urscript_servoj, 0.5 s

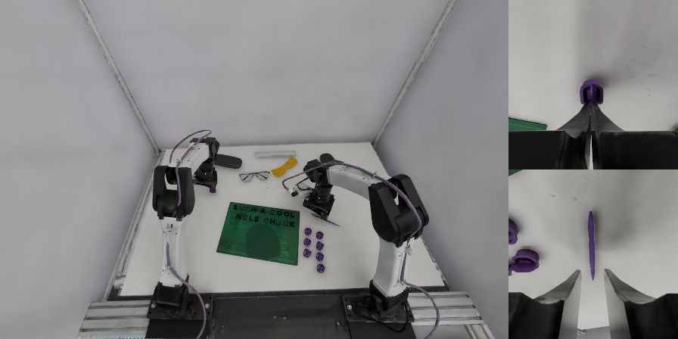R joints 23 114 79 -57 1 -39, 314 -202 39, -1 -2 -100, 88 -48 0, 26. L joints -7 133 112 -70 -15 -108, 448 266 41, -2 26 -96, 98 18 3, 1. Camera -115 52 825, 64 3 -76, 1 -100 -3
servoj([0.3967, 1.9810, 1.3842, -1.0024, 0.0106, -0.6890]) # right
rq_move(182) # right
servoj([-0.1242, 2.3210, 1.9480, -1.2147, -0.2587, -1.8803]) # left
rq_move(252) # left

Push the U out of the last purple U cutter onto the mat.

servoj([0.3970, 1.9806, 1.3773, -0.9993, 0.0109, -0.6886]) # right
rq_move(183) # right
servoj([-0.1362, 2.3093, 1.9202, -1.2306, -0.2814, -1.9108]) # left
rq_move(255) # left
